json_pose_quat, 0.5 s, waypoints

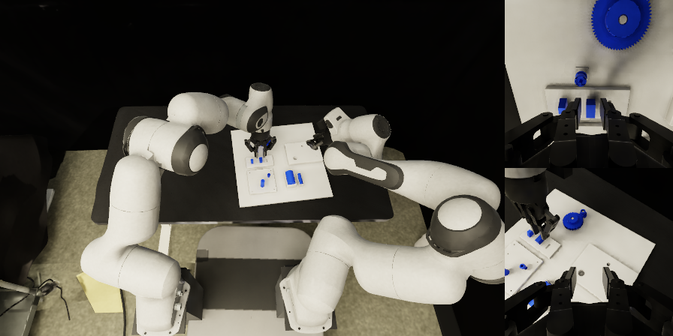R 491 -307 188, 45 39 -81, 66 -76 0, 32. L 522 -108 51, -20 -2 -98, 10 -99 0, 24. Camera -182 -46 1140, 50 -2 -86, -3 -100 1
{"right": {"position": [0.491, -0.307, 0.188], "rotation": [0.110, -0.890, -0.332, -0.292], "gripper": 0.032}, "left": {"position": [0.522, -0.108, 0.051], "rotation": [0.003, 0.994, 0.052, -0.101], "gripper": 0.024}}

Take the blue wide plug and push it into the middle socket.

{"right": {"rotation": [0.110, -0.890, -0.332, -0.291]}, "left": {"position": [0.522, -0.108, 0.104], "rotation": [0.004, 0.993, 0.052, -0.103]}}
